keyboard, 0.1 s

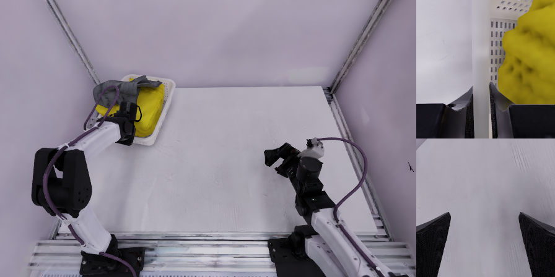R 229 719 393, -8 35 93, 82 56 -13, 88. L -356 754 507, -54 74 40, 19 -35 92, 12. Camera 829, -2 83 55, 100 3 0

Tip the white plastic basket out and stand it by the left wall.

L> d1 r7 x12
